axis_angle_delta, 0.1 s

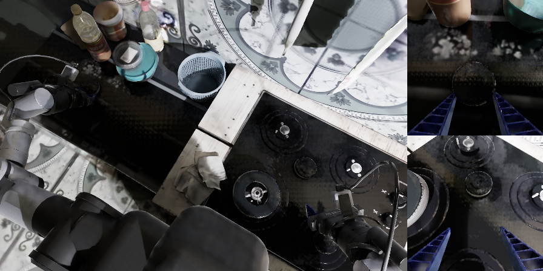R 360 -252 66, 47 45 -76, 69 -72 0, 82. L 343 645 -84, 64 5 -76, 7 -100 0, 60. Camera 115 3 959, 27 15 -95, 50 -87 0

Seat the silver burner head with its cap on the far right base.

right position: 4.6 3.6 -0.1; rotation: -0.36 -0.55 0.75 0.5; gripper: 8.2
left position: 0.0 0.0 0.0; gripper: 4.7
